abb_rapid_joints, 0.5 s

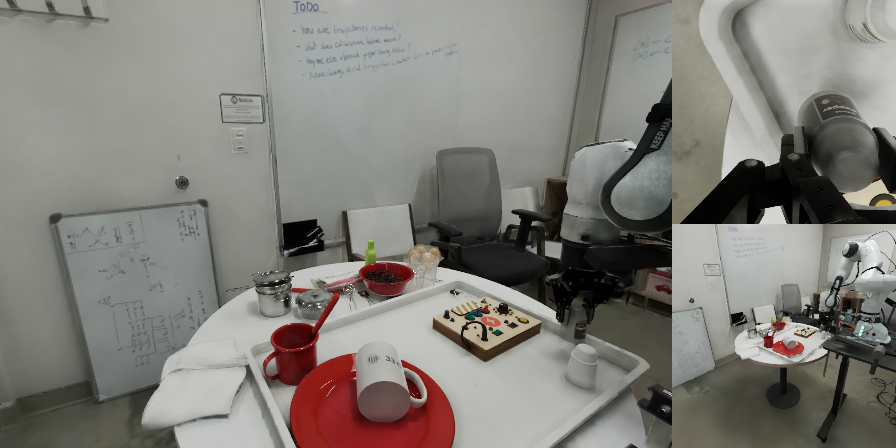R joints -46 38 11 -135 -42 168 32, 410 -206 83, -2 1 -100, 45 89 0, 40. Camera 127 485 445, 85 -46 -26, -48 -87 -3
MoveAbsJ [-46.0,38.2,11.5,-135.0,-42.2,168.4,32.0], vmax, fine, tool0;
g_MoveTo 40.0;

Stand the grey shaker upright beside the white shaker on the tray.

MoveAbsJ [-41.4,41.2,6.4,-135.1,-44.4,173.7,35.9], vmax, fine, tool0;
g_MoveTo 0.0;
